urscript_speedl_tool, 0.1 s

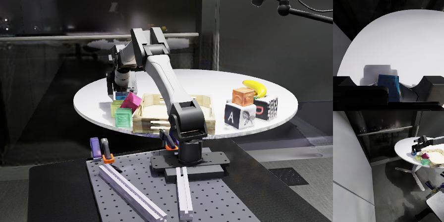R -183 463 1471, -15 67 73, 98 0 21, 67. Camera 493, 0 33 94, 100 0 0

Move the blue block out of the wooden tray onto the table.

speedl(in_tool([0.051, 0.000, -0.043, 0.07, -0.01, 0.00]), a=5)
rq_move(1)
